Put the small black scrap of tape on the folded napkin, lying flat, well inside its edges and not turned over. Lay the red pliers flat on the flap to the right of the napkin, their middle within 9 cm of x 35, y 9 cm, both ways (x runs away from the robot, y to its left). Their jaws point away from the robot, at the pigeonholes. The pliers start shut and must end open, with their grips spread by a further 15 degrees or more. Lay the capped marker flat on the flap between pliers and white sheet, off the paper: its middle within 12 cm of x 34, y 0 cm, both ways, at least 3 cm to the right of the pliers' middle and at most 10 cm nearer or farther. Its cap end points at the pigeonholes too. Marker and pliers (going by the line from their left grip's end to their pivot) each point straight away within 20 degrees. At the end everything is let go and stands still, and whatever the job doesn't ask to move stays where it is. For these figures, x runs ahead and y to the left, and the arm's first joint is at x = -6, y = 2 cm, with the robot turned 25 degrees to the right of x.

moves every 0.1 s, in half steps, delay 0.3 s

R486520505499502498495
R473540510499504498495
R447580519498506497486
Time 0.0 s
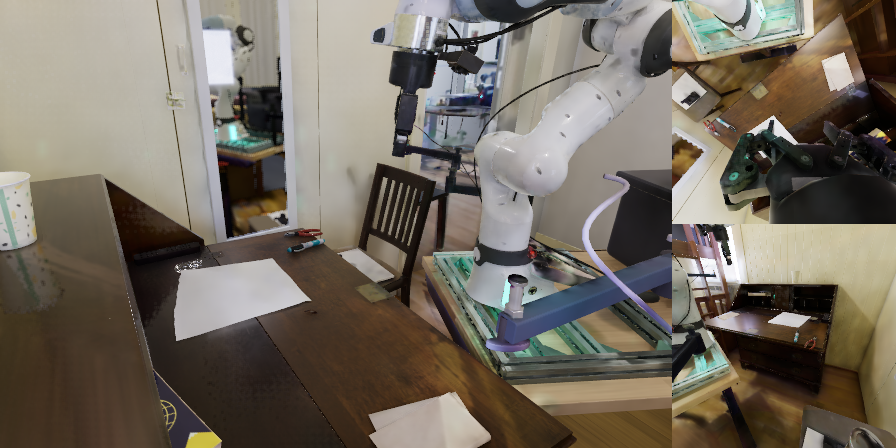C522 R527544435488599501488500401085e647489475

R424610528496508495490
R407634536497510492482
R399646539497510492490
R397650538496510491481
R397650538496510491489
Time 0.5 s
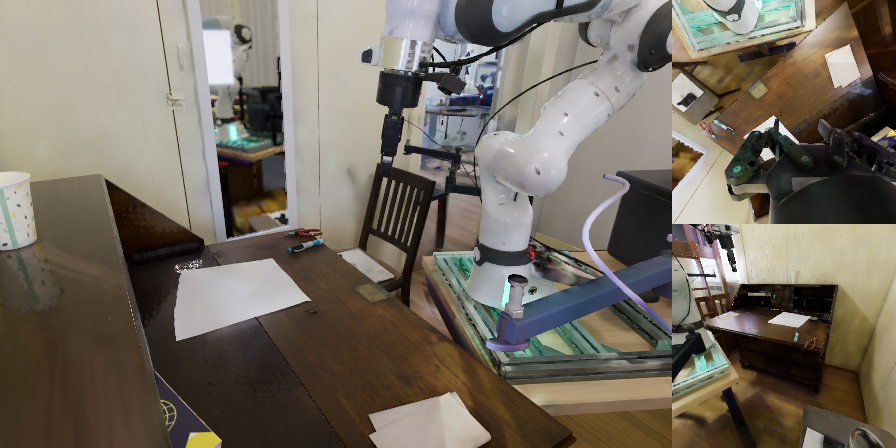C522 R521554437489599501485499401068e642486473

R398652537497510490479
R400654536497510490488
R406660534499508491485
R409662532500506493494
R417658526
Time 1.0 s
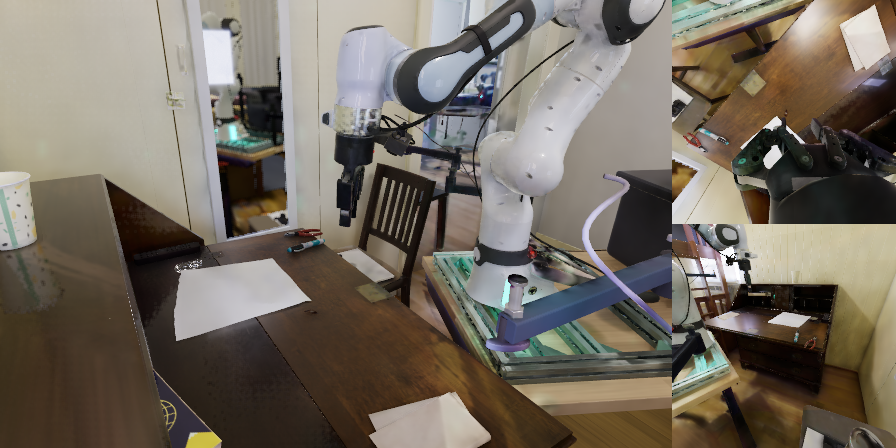C522 R504582443493600499476497403042e619476468

R423654519
R438626510
R449600505
R461556501
R470524500
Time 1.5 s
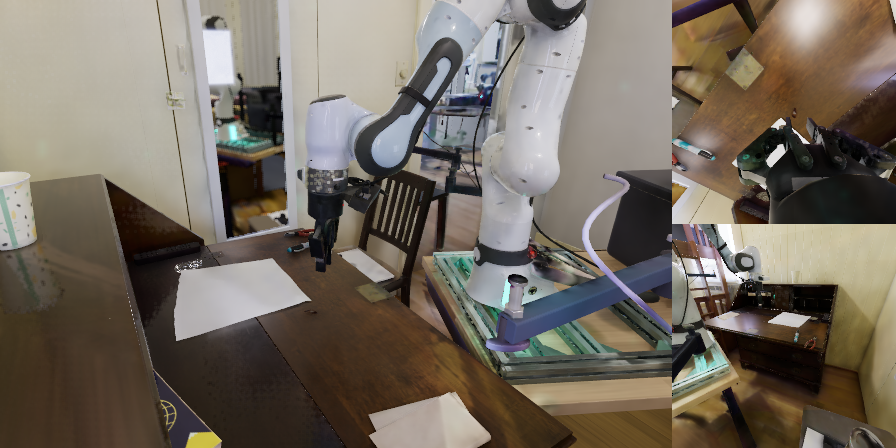C522 R492611449497600498473498404031e588474468

R477502502
R481492504
R485492506
R488492507
R489494505
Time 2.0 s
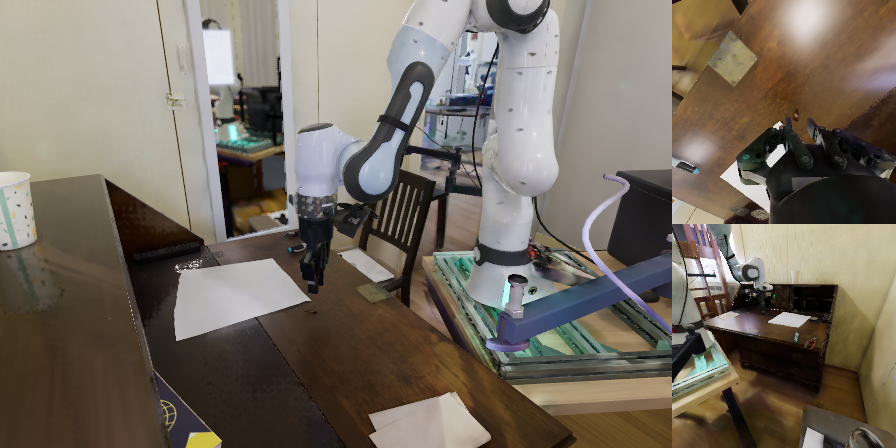C522 R489622449498600497473497404031e573477469

R494496505
R497498502
hold
hold
hold
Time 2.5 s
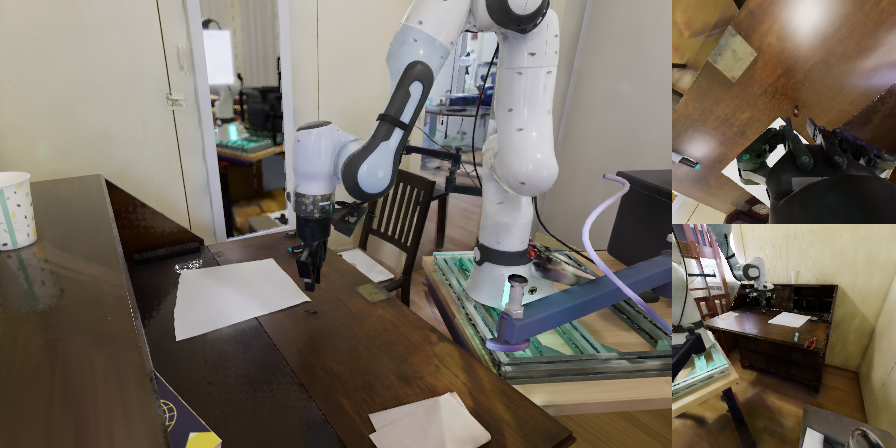C522 R487620450497600498473498404031e573477469

R500526497
R501546494
R500548493
R501558492
R500556493
R497552492
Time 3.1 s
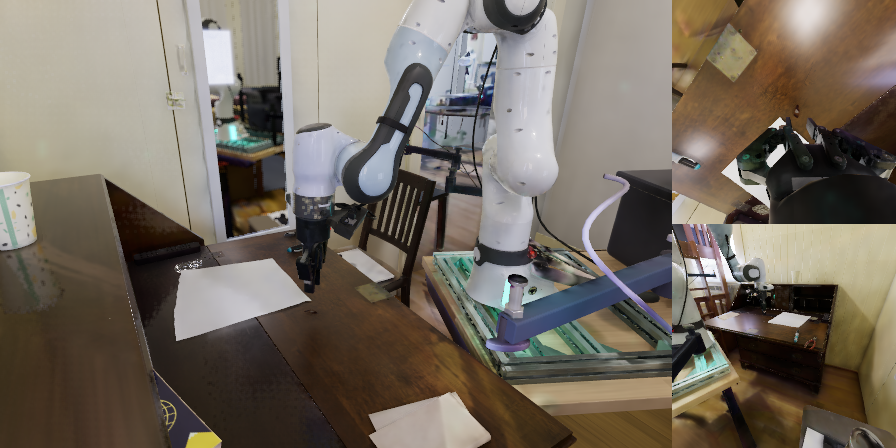C522 R487623450497600499473498404031e571477469

R497544492
R496536491
R496530491
R494526492
R494522492
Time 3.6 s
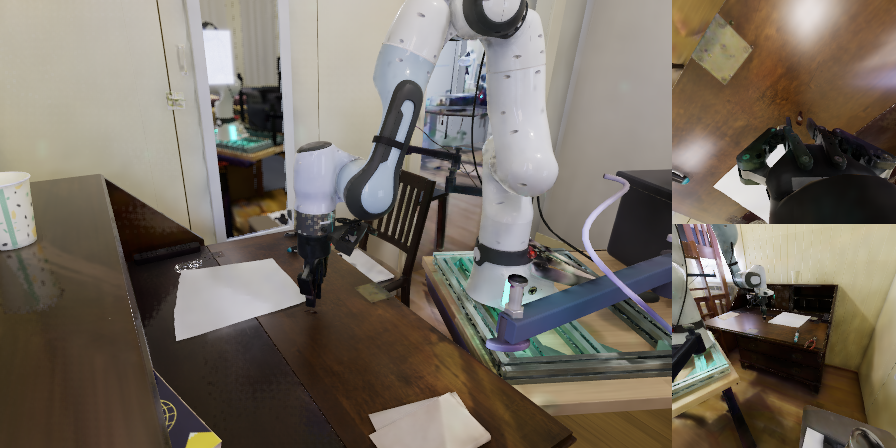C522 R487631449497600499473498404031e564480470

R495520494
R497518492
R497518492
R497516492
R497512492
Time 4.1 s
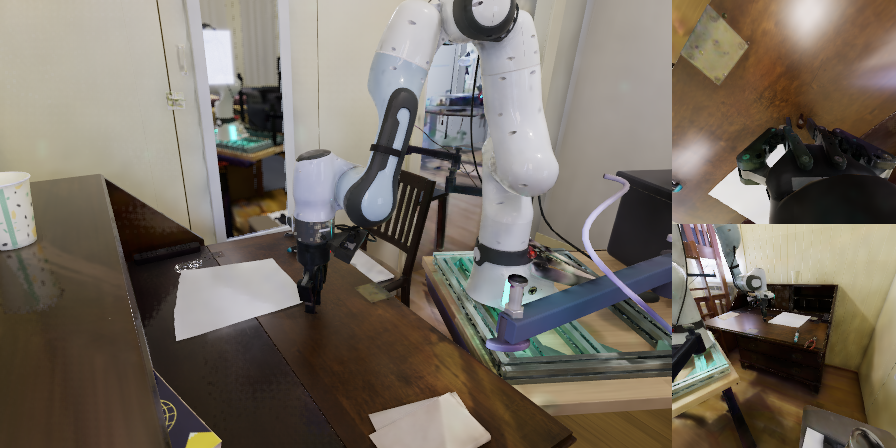C522 R487635449498600499473498404031e560482470

R495510494
R496506495
R496506495
R498506494
R498506494
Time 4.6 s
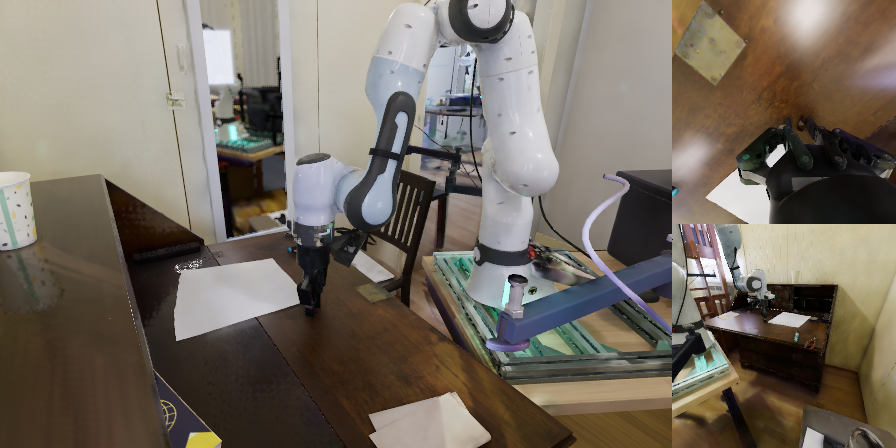C522 R487637449498600499473498404031e559483470

R498506494
R499506496
R500506497
R502506499
R502506499
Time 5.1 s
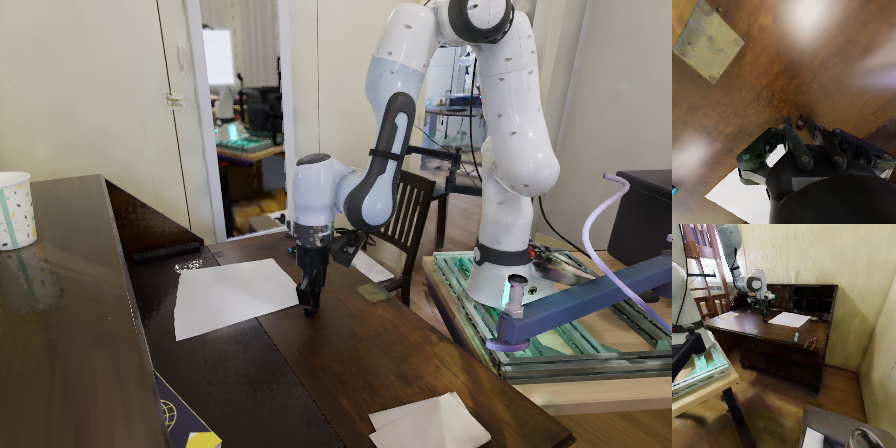C522 R486637449497600499473498404031e559483470

R502506499
R502506499
R502506499
R502502499
R502500499
R502498499
hold
R502498499500500500469
R502500499500500500469
R503500500499500498473
R505500504499500498482
R508476501499500498488
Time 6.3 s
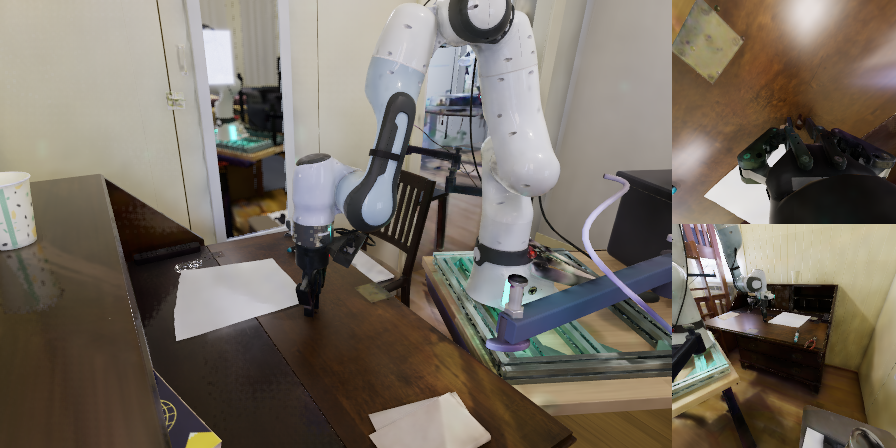C522 R486636448497600498473498404023e559483470

R512450496499500498488
R533428464499500498488
R555408433
R584414394
R607430372
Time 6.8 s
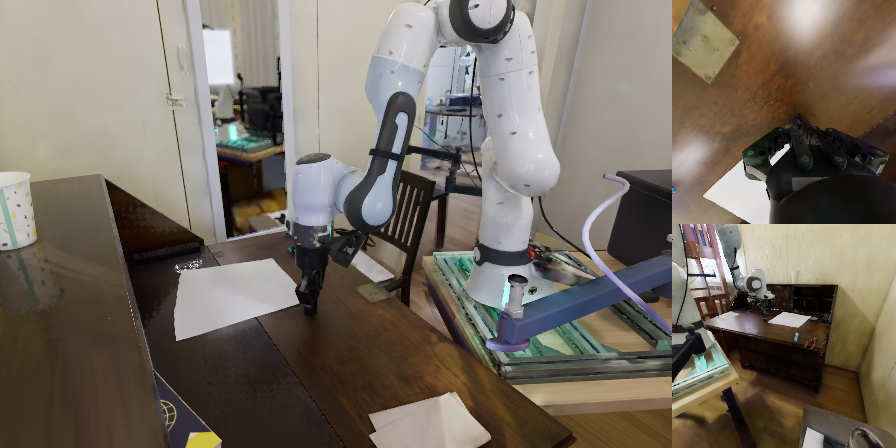C522 R486636447496600498472497404012e560483469

R623452360
R626466361
R621474364
R614478367
R608478369
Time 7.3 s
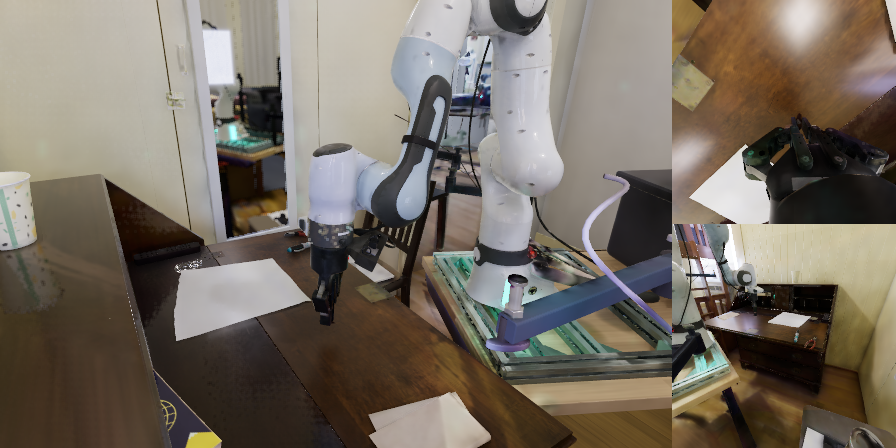C522 R498627424497600496474496403012e570478464

R606480371
R602482369506500501490
R597484365
R587492368
R578500373
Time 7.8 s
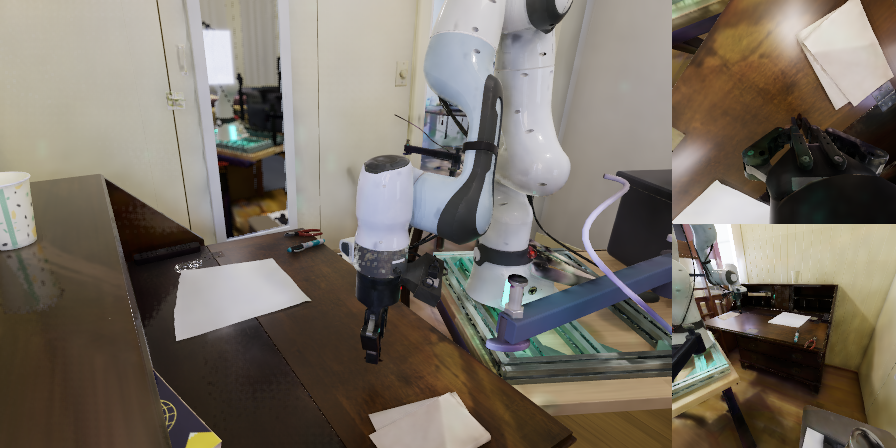C522 R519626395497600496474495404012e575478457

R559524400506502498490
R542544425506502498490
R519550459506502498490
R502550479
R491530491
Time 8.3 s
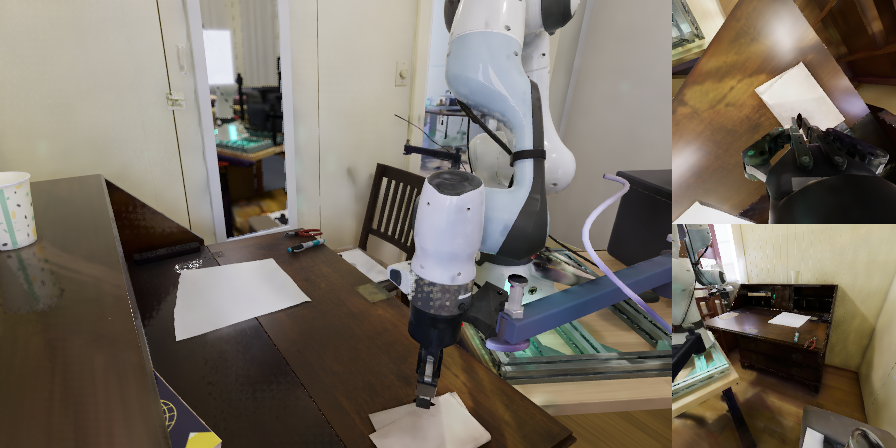C522 R536626371496600496474495404012e573480450

R490512493
R491496491
R494494495
R496494495
R496494495
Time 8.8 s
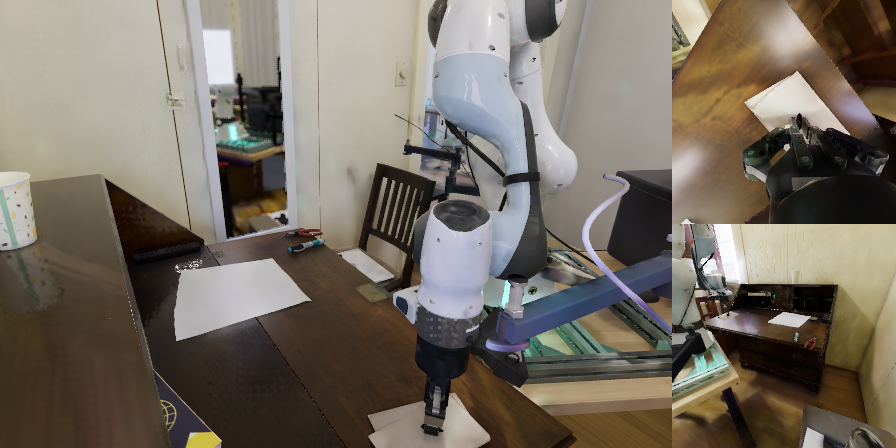C522 R538634368498600498473498404012e566485445

R498496497
R499496498
R497496500
R498496501
R498496501
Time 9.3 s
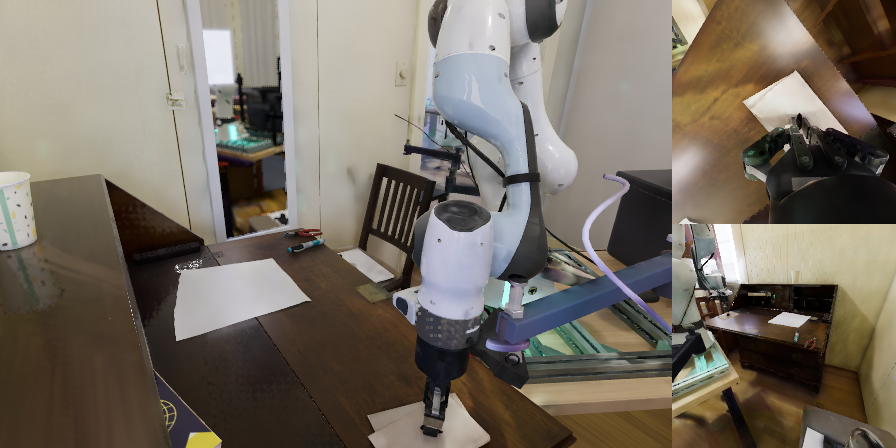C522 R537634367497600498473497404012e566485445

R500498503
R500498503
R500498503
R500498503
R500498503
R500498503
R500496503500500500522
R500496503500500500522
R497472512500500500521
R494446522500500500512
R477434567500496500500
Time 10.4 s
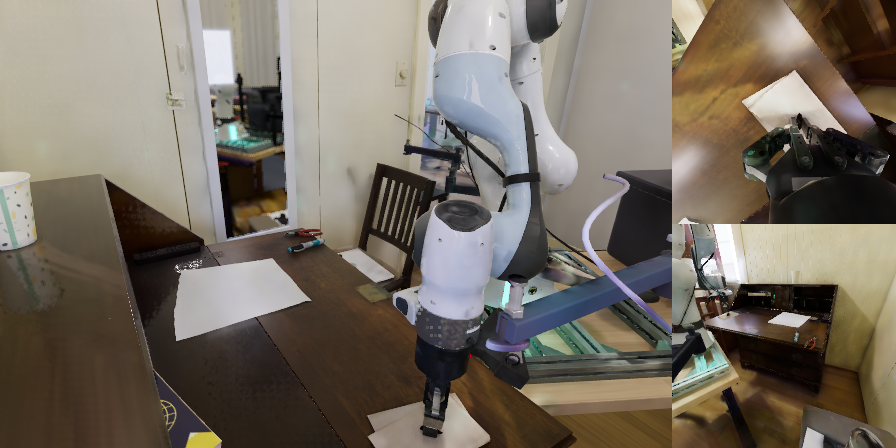C522 R537634367497600498473497404017e566485445

R464428610502490499500
R452448659503486500500
R446468688504482502500
R447486699502482503500
R447494699501480502500
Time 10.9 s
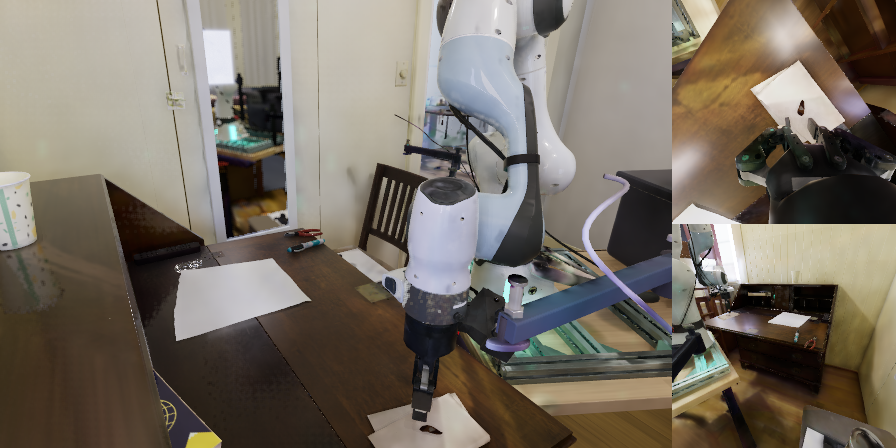C522 R532626373498600497475497403034e571481450

R443496693498480504500
R439498688496480505500
R438498684496482505500
R439498681496482505500
R438500679496482505500
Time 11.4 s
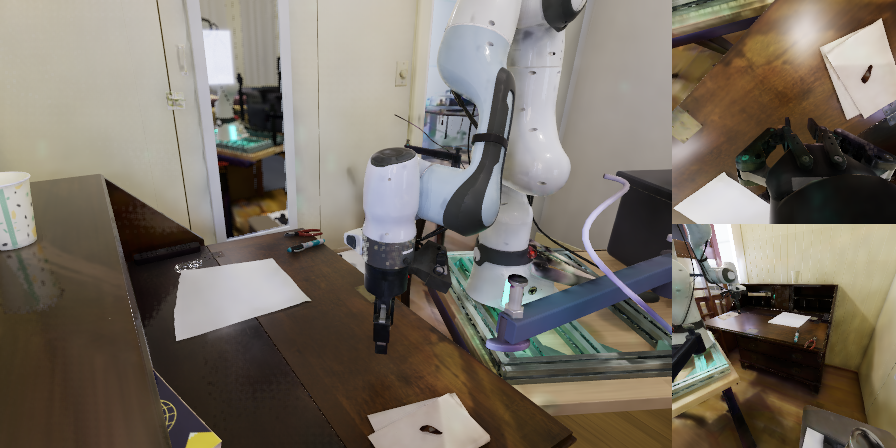C522 R520624408499600500485500401034e582476460

R436500678496480505500
R436502678496480505500
R437502675496480505500
R434504674498480504500
R430506672498480504500
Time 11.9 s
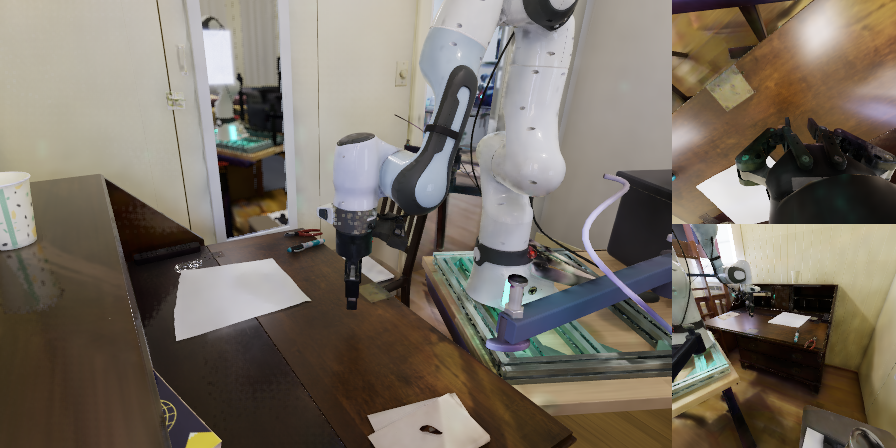C522 R507624442499600500495500400034e583474467

R425510671498480504500
R423514675498480501500
R421518677500480500500
R421520677499480498500
R423522675499480496500
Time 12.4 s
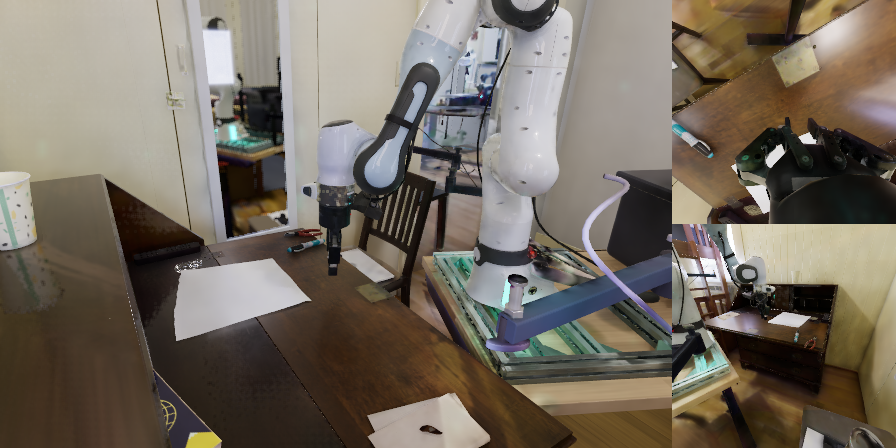C522 R496623475496600499506499400034e579475473

R423522675498480497500
R420522675498480497500
R418522676496480498500
R418524676496480498500
R415526676496480498500
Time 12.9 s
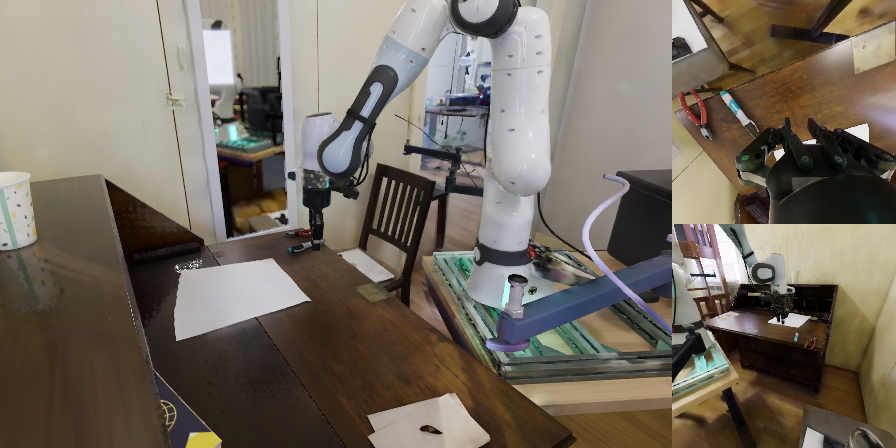C522 R484623509496600500517501401034e568479482

R416526670496480498500
R417528665494482499500
R429528633494484499500
R439528604493488500500
R456526559493492500500
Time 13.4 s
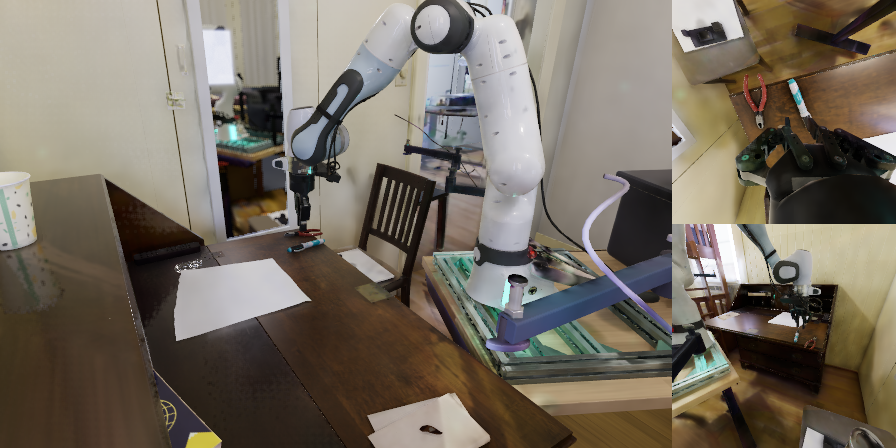C522 R472623541497600501527502404034e556487492

R470522527493494500500
R480518507493496500500
R486514498494496502500
R489512498494496502500
R490512497494498502500
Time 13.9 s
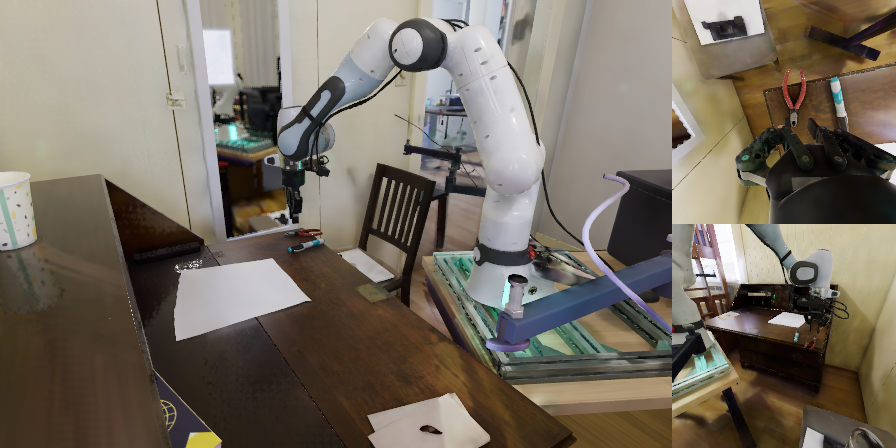C522 R465625557498600501532502405034e549496500

R492512499494498502500
R496510501
R497506502
hold
hold
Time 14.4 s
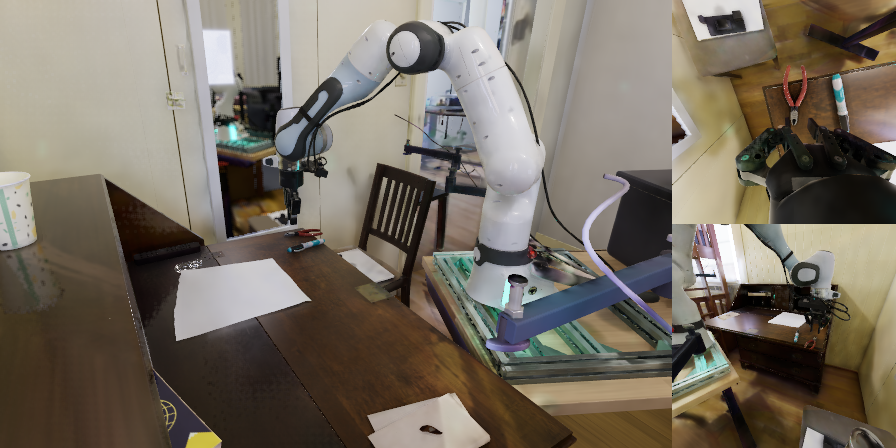C522 R463626557497600499534500406034e548497501

hold
R500498497
R503498498
R503498498
R504498499
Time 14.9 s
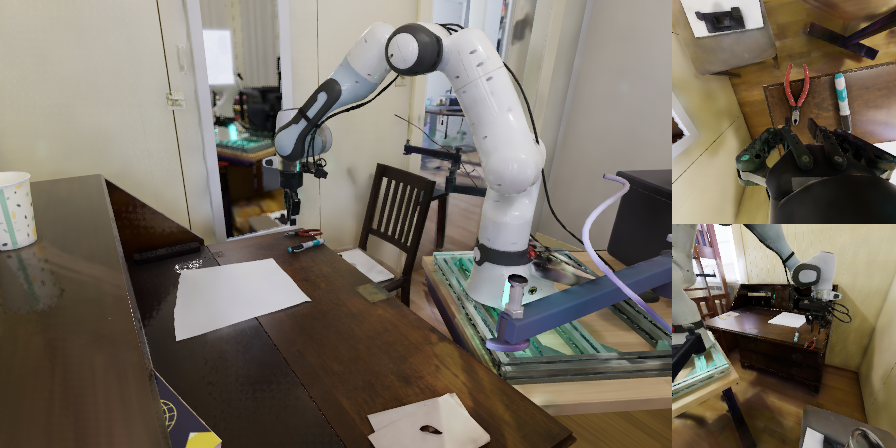C522 R463627558497600498534499406034e547498502

R504498499
R504498499
R504498499
R503522500
R503548500
R501562502
R498570504
R492554506
R489534508
R484516509504498505500
R483508510504498505500
R483506510505498506500
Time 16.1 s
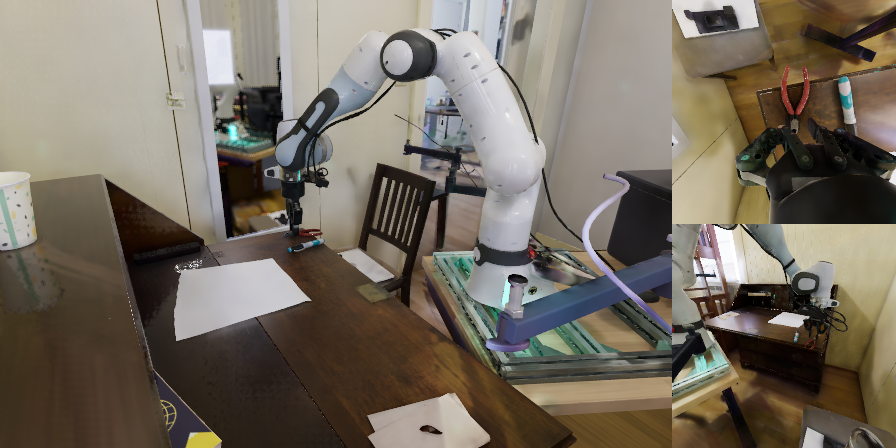C522 R465635556499600496533497406034e545501503

R484506509504498505500
R488508507504500505466
R492510506502500503466
R495508504501500502470
R497506502500500500480
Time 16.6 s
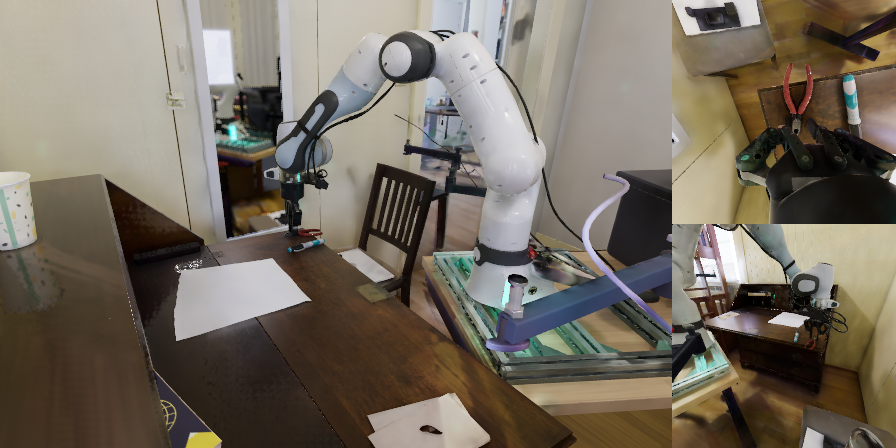C522 R463636557498600498534499406031e544502504

R501478492500500500485
R504454482500500500485
R516430444500496500486
R530406409
R553414359500490497490
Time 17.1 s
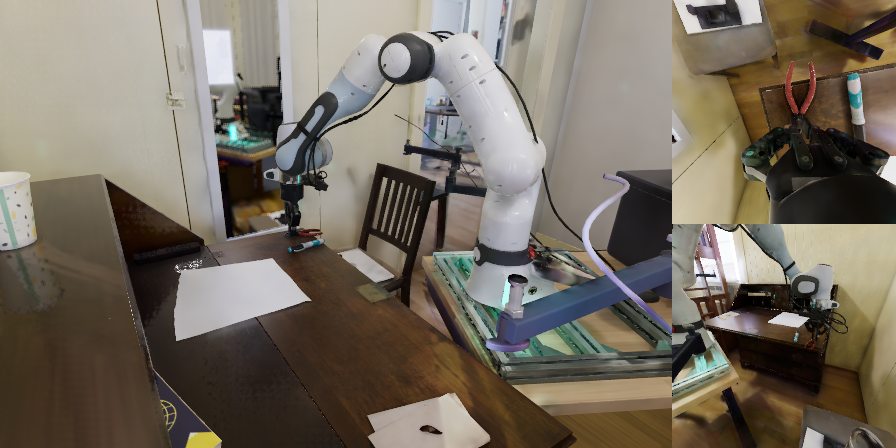C522 R463637557497600498534499406015e544501503

R575428321499488496490
R591450302501486494490
R599466299505486496490
R602474307506486498490
R602476311506488498490
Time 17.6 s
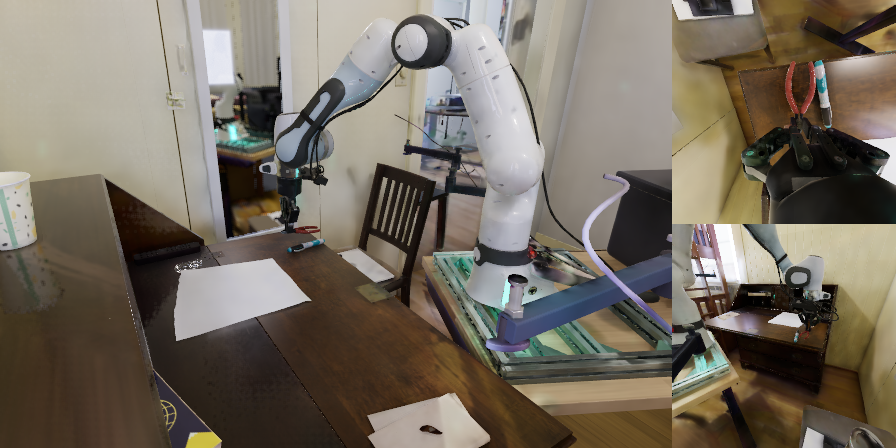C522 R463628540496600496540498408015e550493496

R599474316506488498490
R597474320507488500490
R595474324506486501490
R593474326507486502490
R593476328507486502490
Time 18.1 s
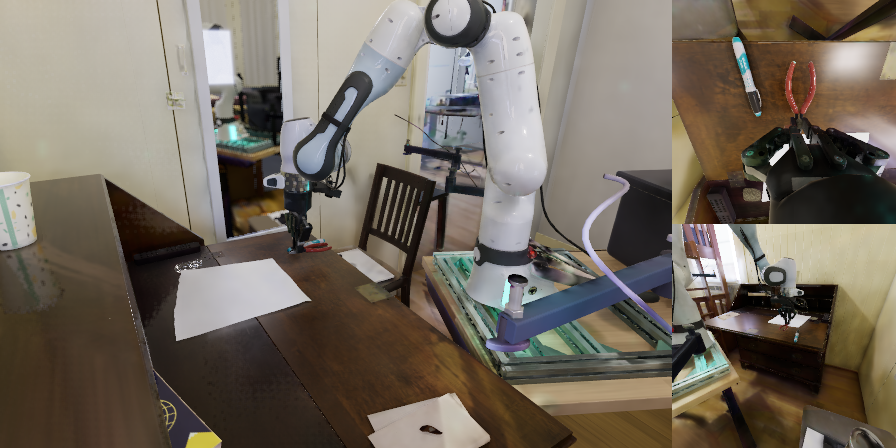C522 R474627503497600495549497413015e560483484

R589476331507486502490
R588478332507486502490
R586478336507488502490
R583480338507488502490
R580482342507488502490
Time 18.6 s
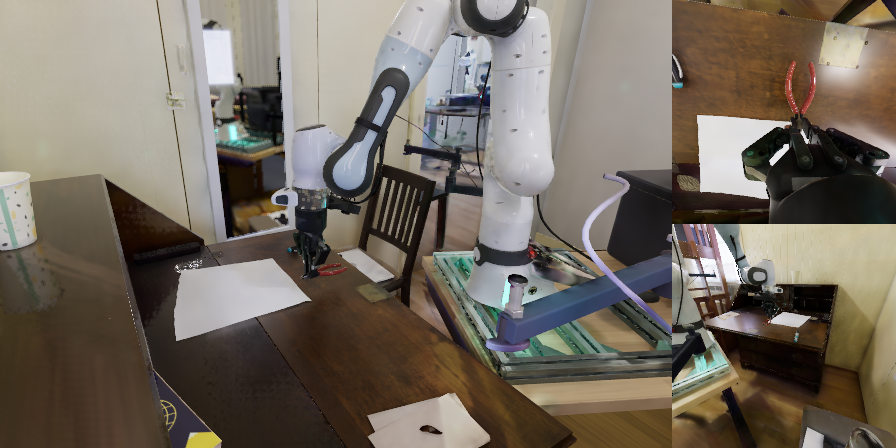C522 R485625467498600495559497419015e569478474

R579484343507488502490
R574484344508486504490
R571488347508486504490
R567490347508486504490
R555502361505490504490
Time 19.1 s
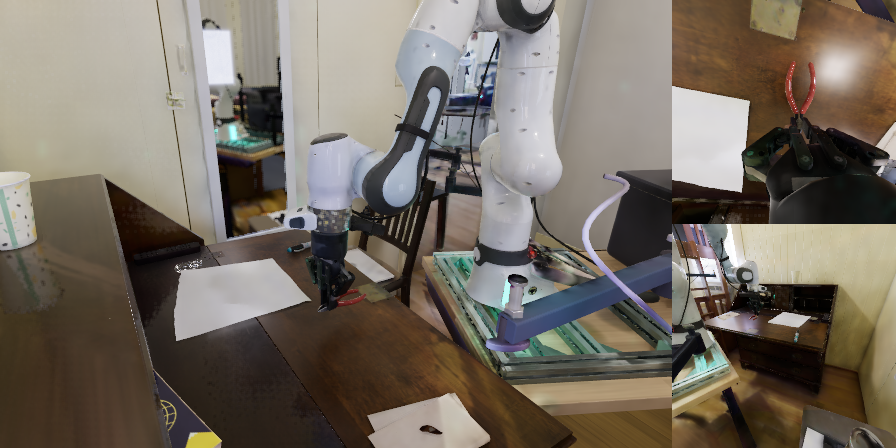C522 R497624432499600495567497426015e574477466

R544516377506492501490
R530546412504496499490
R518572440
R508574470
R501570487
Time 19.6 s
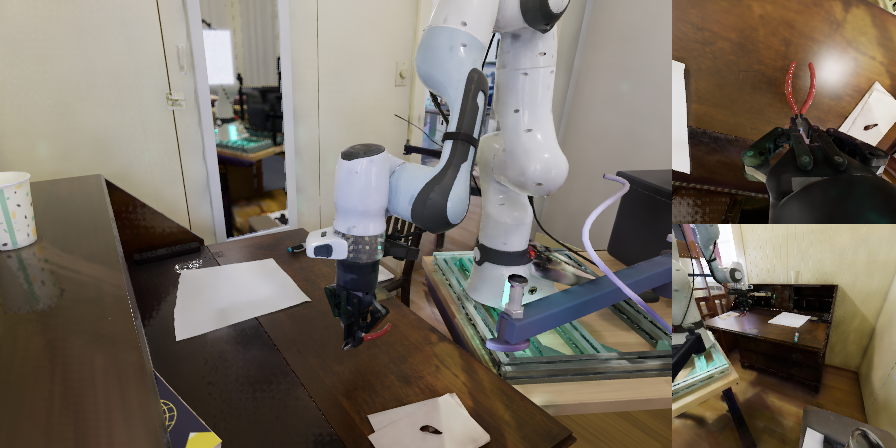C522 R509624403497600496574500432015e574478460

R497546500
R495524504
R496506505505502504490
R499502506505502504490
R499502506505502504490
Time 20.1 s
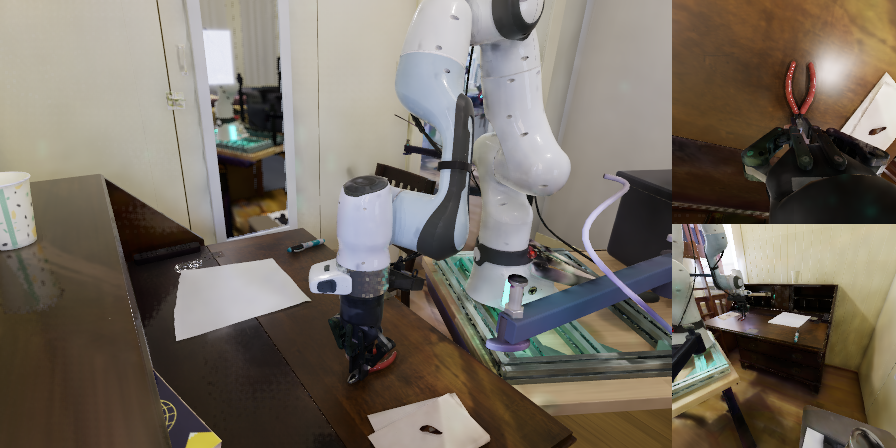C522 R510635396499600496574498433015e562483456

R499502506505502504490
R499500506
R499500506
R499500506
R499500506
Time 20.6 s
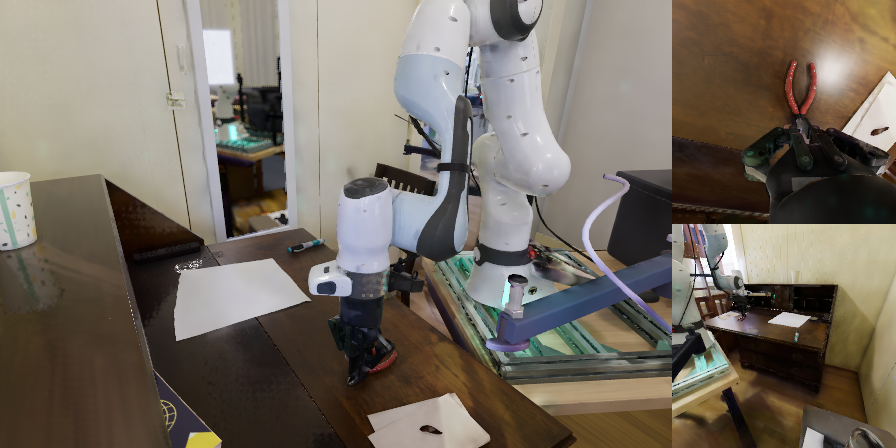C522 R510635396498600496574499433015e562483456

R499500506
R499500506
R499500506
R499500506504502502515
R499500506504502502515
R504480512504502502511
R513460518
R540462548504500502471
R567466575506498501475
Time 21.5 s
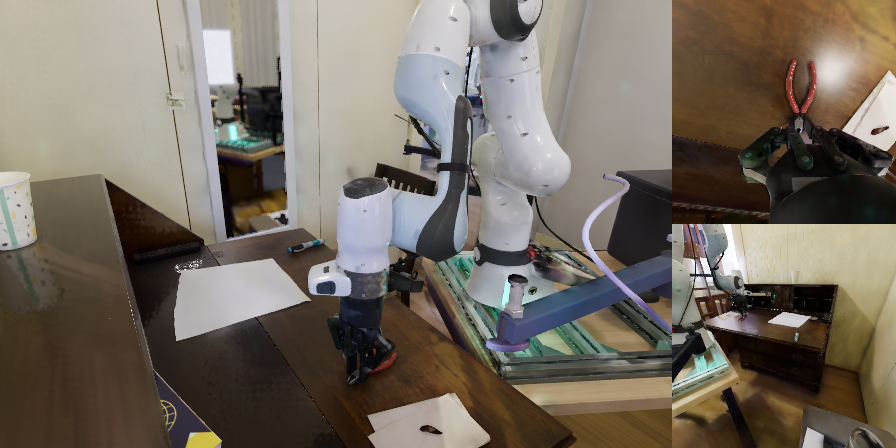C522 R510635396498600496574499433026e562483456

R581480594507498502478
R581490597507498502488
R560502575505500504500
R540510555
R523518535
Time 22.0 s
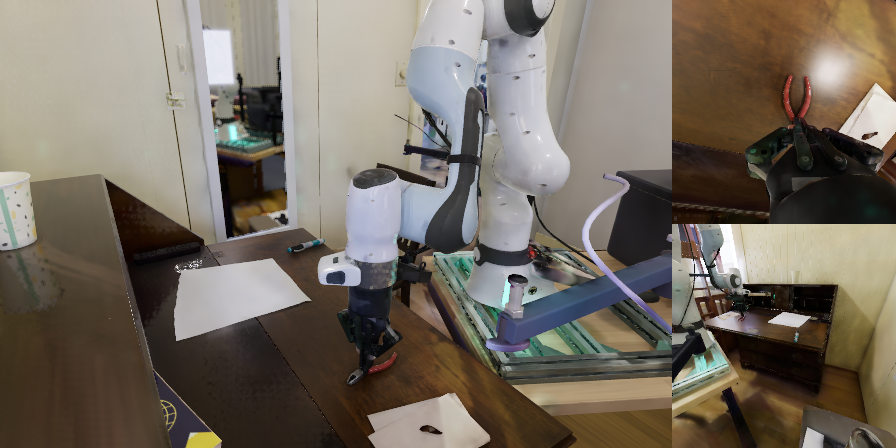C522 R515632401499600496574499432001e568480457

R513524528
R509522523
R510518520
R511510515
R511504512
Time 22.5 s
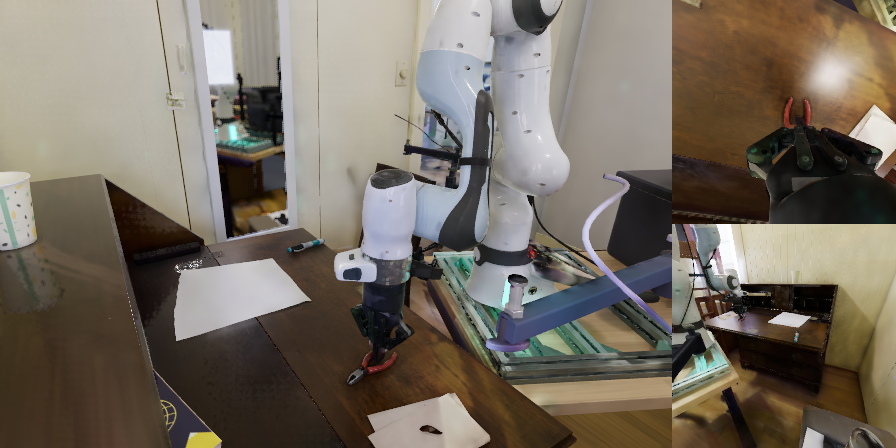C522 R520634407497600497574500433000e571479458

R511500512501500502521
R509498513501500502521
R509496513503500500539
R506494515503502500530
R500494520503502500520
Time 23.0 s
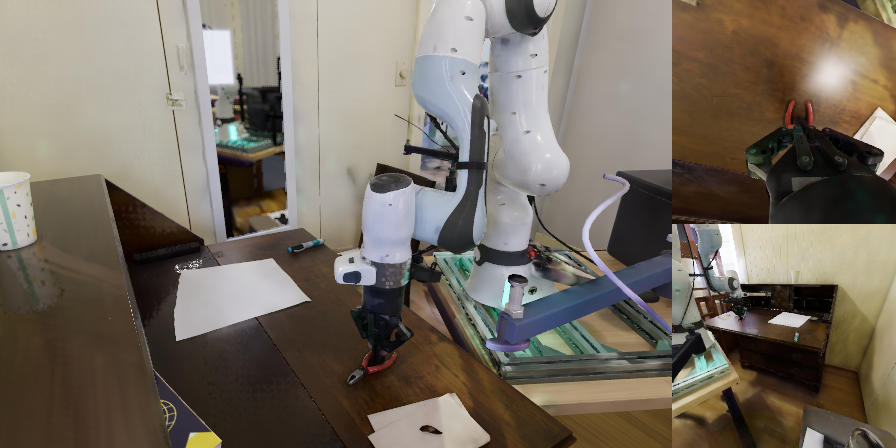C522 R521636407498600497574500433008e569480458

R501496522503502500511
R500496520
R500496520
R500496520
R501496519
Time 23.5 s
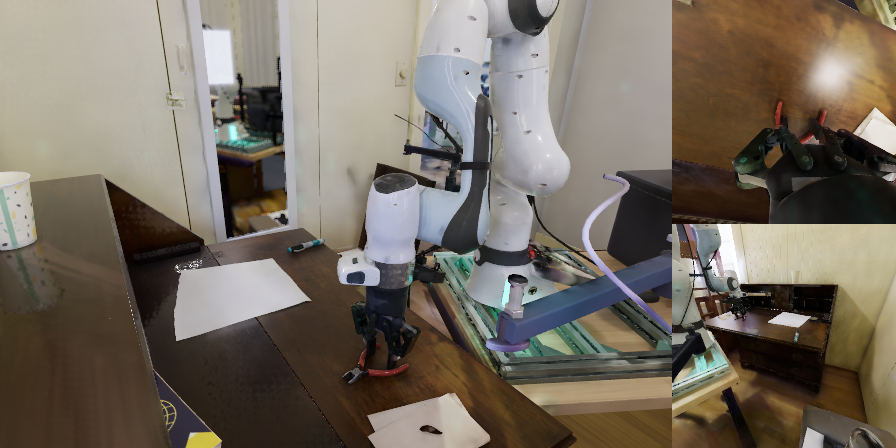C522 R522636406497600497574500433042e570479458

R502496516
R503498510
R502498506
hold
hold
